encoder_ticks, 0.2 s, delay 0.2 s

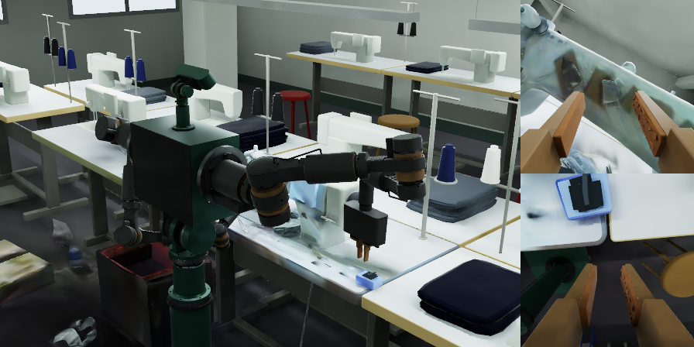R joints 16 35 -17 -125 -84 -82 -107, 329 -432 130, 1 0 -100, -9 -100 0, 17. L joints -70 -109 143 -92 141 64 -131, 431 151 186, 89 24 39, 2 -87 50, 34. Camera -1000 -1555 982, 61 72 -33, 77 -64 0
2235,2441,1852,629,1087,1120,826,17,1250,810,3672,1003,3654,2774,562,34

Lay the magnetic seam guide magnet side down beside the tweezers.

2235,2441,1852,629,1087,1120,826,17,1243,806,3667,1006,3657,2767,558,34
